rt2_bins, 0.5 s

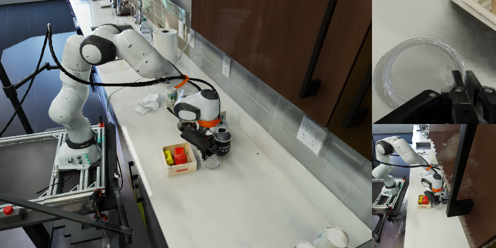R 550 -222 32, 0 0 -100, -55 84 0, 8. Camera 260 -1049 925, 18 76 -63, 97 -23 0

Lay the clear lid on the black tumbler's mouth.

0 134 132 199 132 127 120 255
